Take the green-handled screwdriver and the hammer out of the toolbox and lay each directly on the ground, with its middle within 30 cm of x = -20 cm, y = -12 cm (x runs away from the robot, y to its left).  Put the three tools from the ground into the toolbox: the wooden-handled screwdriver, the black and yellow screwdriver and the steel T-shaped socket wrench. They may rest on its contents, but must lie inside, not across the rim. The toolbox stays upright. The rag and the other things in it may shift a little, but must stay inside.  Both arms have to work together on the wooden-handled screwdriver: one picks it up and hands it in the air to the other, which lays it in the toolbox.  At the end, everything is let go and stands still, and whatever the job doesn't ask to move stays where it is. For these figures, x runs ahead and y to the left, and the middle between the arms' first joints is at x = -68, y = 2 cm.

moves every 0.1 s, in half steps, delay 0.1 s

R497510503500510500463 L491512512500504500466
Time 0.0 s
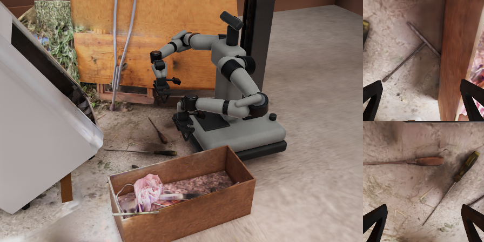C534 R472760687501600500535500406089e507702763 L501759599498600498537499407089e578695565

R494520504500520500463 L486524525501508498466
R489540511503538499476 L467550554501516496480
R490552515503548497500e508478512 L451568573504522495500e423586533
R489564519503558497500e507478511 L439578595506524496500e406580546
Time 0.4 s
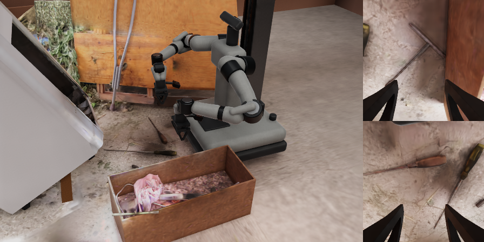C534 R471768687504600500511499401050e509704764 L497770608502600498530497405055e570707570

R481564523504562500500 L429570591503526499500
R477566521504564500500 L425570591502528501500
R489574519503564497500 L434576597505528498500
R485572518503566497500e513536494 L439578601506528496500e398534577
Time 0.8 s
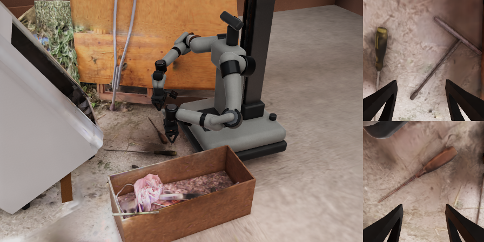C534 R468780692506600502471503404051e511705765 L485784622504600498515497401055e553720580

R488572515501564496500e511538489 L439580601504526495500e397518585
R477566515503564499500 L435568593503526497500
R470562512501564503500 L436564591505524498500
R486566510501560498500 L457548580507520498500
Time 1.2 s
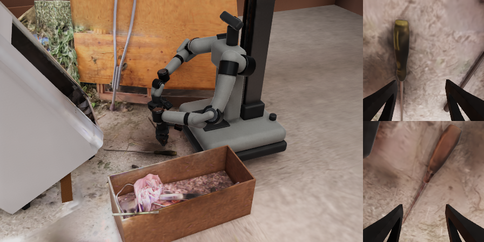C534 R465795695509600501431507428051e515714763 L473801638507600496497496400055e535726597

R492566510501556496500 L480534565506514496500e455498564
R487544506501542498500e503530480 L494514534505506498500e472484524
R488528504500530500500e497514486 L495502509
R485506501499514504500 L494494500
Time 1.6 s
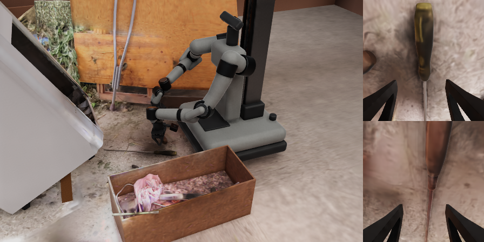C534 R465808698513599499411511456051e518724759 L470808648509600498488499401055e527727610

R482494497498504506500
R485492499
R487494500
R487494500
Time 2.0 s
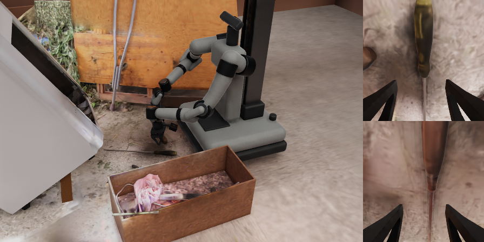C534 R465809698513599498409511459051e518725758 L469807648508600498488499401055e526727609

R487494500
R492494499
R494496500
hold
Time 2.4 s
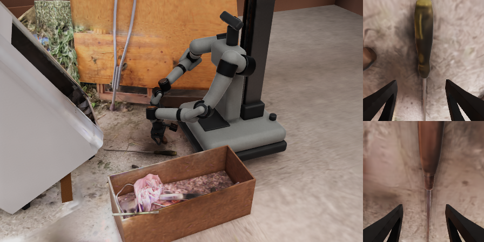C534 R464808697511599498409510459051e518725758 L469807648509600499489500401055e527727609

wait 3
R500516500 L498518499499500502500
R498532499 L496536499500500504500
R500558496 L494562498499500508500
R504576491 L500580506501500509500
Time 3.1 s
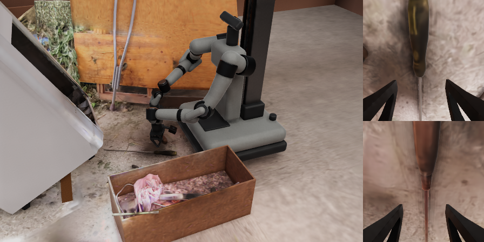C534 R462812698511599498409509461051e518727756 L467811646505600498489499401055e527728611

R506570489 L502576507502498507500e494504521
R504556491 L500562506502500505500e482488519
R499536491 L495536502
R502526494 L487516500
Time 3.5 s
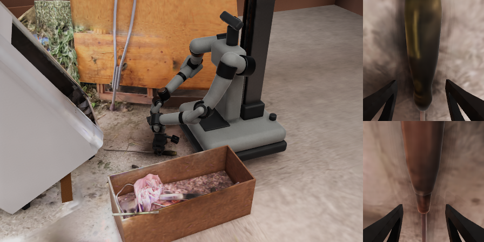C534 R463826697511599498408510461051e519733751 L469827646502600500490500400055e526730615

R502512494502500501460 L490506505499502502460
R503504499502500501460 L496502505499502502460e490488505
R503500497500498500463 L497498503497500501460e492490499
R503500499500498500483 L496496500497500501478
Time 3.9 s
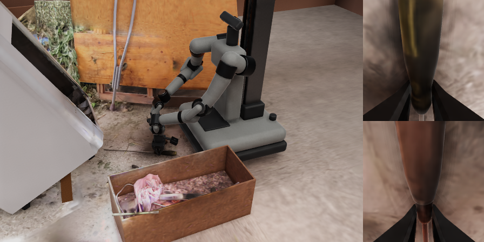C534 R463827696511599498409509461018e519735749 L468828648500600500490500401022e525728617

R502502501502498501484 L498500495498500499478
R502502501502500501484 L497498497500500500478
R502486501 L498482499
R502472501 L500466500
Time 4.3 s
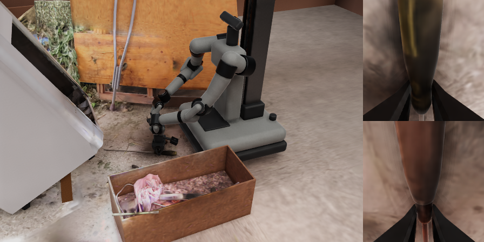C534 R463827696511599498409509461018e519734750 L467827647500600500490500400022e525728615

R500434500 L514432486
R503408503 L532412465
R496392505 L540404451
R499394508 L542408445
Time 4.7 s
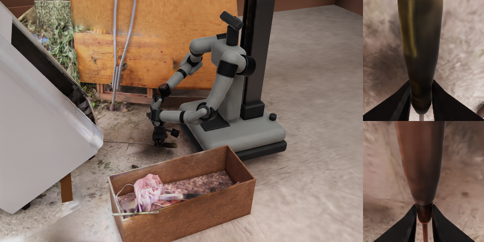C534 R463810695510599497408508461018e518728755 L470809646499600502491502400022e531727603

R502422507 L533432459
R500448506 L520456469
R502478505e486472510 L511482483
R504492501e488482504 L506494496
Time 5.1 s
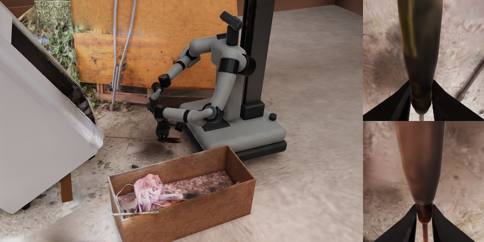C534 R463799696510599498408508461018e516721760 L475799640500600500490500401022e536722593

hold
hold
R497498503
R497498503
hold
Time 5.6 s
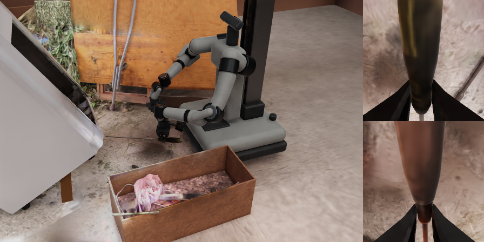C534 R463799696511599498409509460018e515719760 L475799640500600500490500401022e536721593

hold
hold
R497494501497490501490 L502482501
R495488502495482502490 L506464502499498502490
R489474507491466507490 L513420500500494506490
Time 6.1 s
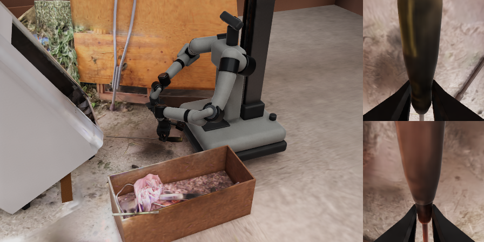C534 R462797696510599497411508455018e514716762 L476796641500600500491500400022e537718589

R491466507486452508490 L521392495499490508490
R492460510486442510490 L538382478498484510490
R489460513486440510490e480414520 L553386462498480510490
R488460515486440510490e481422512 L569406436498480510490
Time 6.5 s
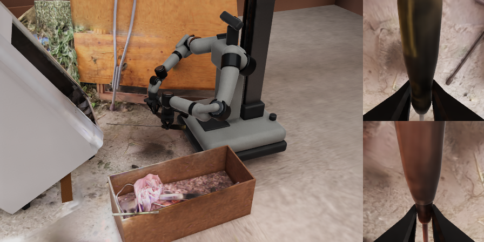C534 R460790697506599488434495425018e512704766 L483772640493600502501502400022e547706578

R481456516485440511490 L572424416498478510490
R478452513484440513490 L572448394498478510490
R482454515484440513490 L565462379498478510490e622376465
R482456515484440513490 L563482368496480509490e616372486
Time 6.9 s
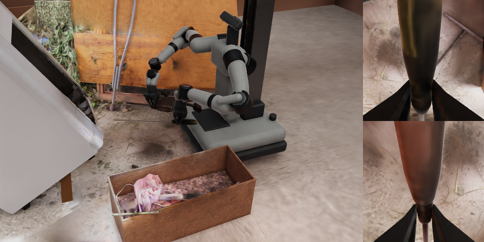C534 R457782699506598479467482407018e510695767 L496760625486599501512503401022e565690568

R480456514484440513490 L556488361496482509490
R480460507485444511490 L557490365497482507490
R485462501483448511490 L557490365497482507490
R488470498486462508490 L560494369499484508490
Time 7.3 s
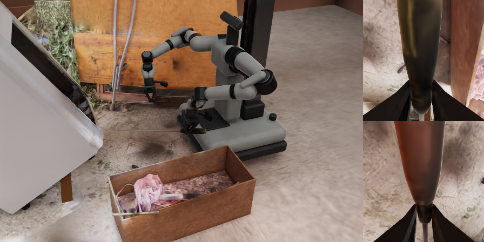C534 R454773703508595471509471405018e508697766 L507757600479598499524504403022e585667569

R491478496490474505490 L560496369499484508490
R495490496495486502490 L557522376498484506490
R497498497497494501490 L553544392499486504490
L539580436501492503490
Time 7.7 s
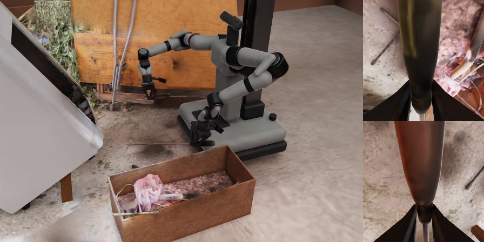C534 R452770702510594467524465409018e506701763 L517758575473596496534505406022e593654575

L528604466502496501490
Re499490502 L517618496
Re497488501 L508620514
L503616514
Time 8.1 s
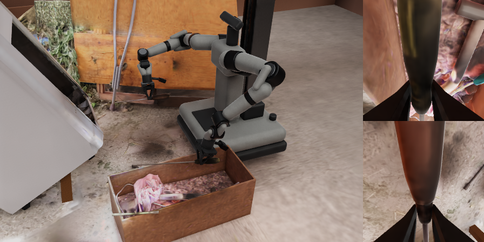C534 R453770701512593466525464410018e506701763 L521780567472596495538506408022e589665570

R497500503 L505616510
L505602508
L500586511
L497556507
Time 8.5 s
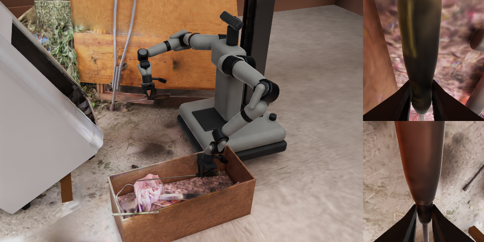C534 R452770702511594467525465410018e506701763 L524799568474596496538507408022e586679567

L495534502
Re499488502 L496514500499502502520
Re499488502 L496506499499502502520
L497504501499502502518
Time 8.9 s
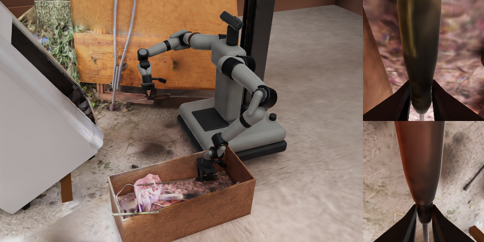C534 R453770702511594467525465410018e506700763 L523804569473596496538507408030e585685567

hold
hold
hold
hold
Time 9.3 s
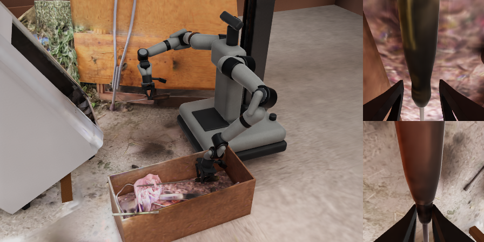C534 R452770702511594467525465410018e506699763 L523804568472596495538506408040e585685567

hold
hold
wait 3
L500484500
L501470498
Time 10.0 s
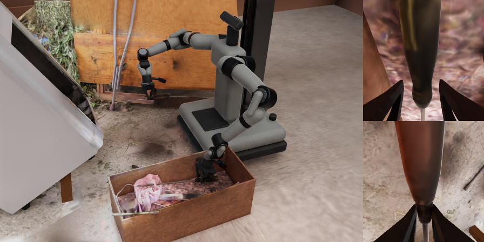C534 R452770702511594467525465410018e505699763 L523804569472596496537507407040e585684567

L504440489
L507416477497500497500
L510422446493504491511
L509438420490508486511
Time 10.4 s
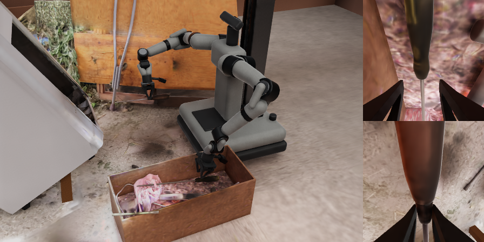C534 R452770702511594467525465410018e505699763 L522791565473596495535505406045e586676567

L508460398487510482507
L510474393485512482500
L506486421488510487500
L504496461495508492500
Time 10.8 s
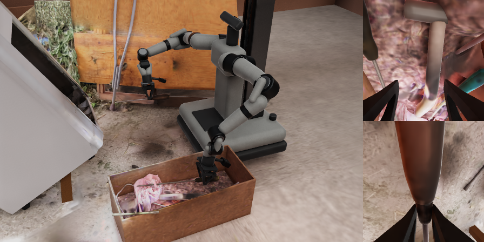C534 R452770702511594467525465410018e505699763 L524786546483598488529493405051e585673567

L502500490500504496500
hold
hold
hold
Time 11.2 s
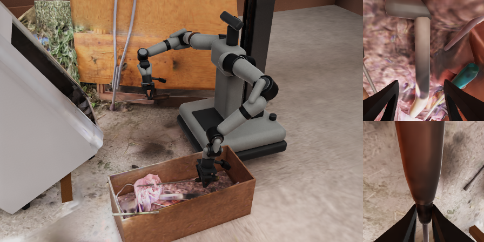C534 R452770702511594467525465410018e505699763 L524785543485598487526491404051e585675567

L503514499
L503530499
L503556497
L505574498
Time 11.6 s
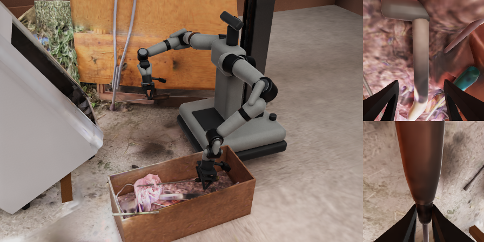C534 R452770702511594467525465410018e505699763 L525790542486598486526490404051e584679566

L502570501502502501500
L499558504
L493538502
L494526500
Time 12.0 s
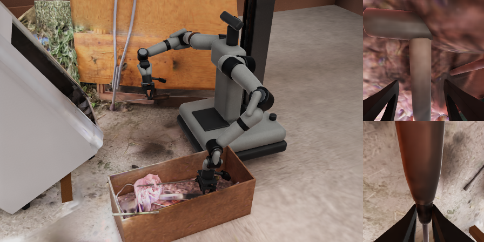C534 R452770702511594467525465410018e505699763 L526801542487598487525491404051e582687566

L496512500502500501460
L496504499500500500460
L498500499499500502462
L497500501499500502476
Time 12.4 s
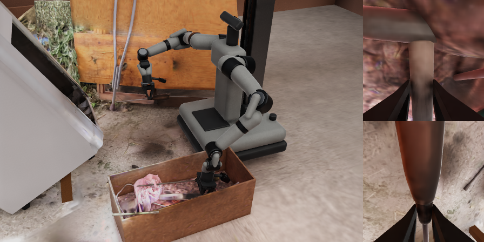C534 R452770702511594467525465410018e505699763 L525803541486598487526491404024e581690566

L500500500500500500476
L500500500500500500476
L504482501
L505466504
L504428506
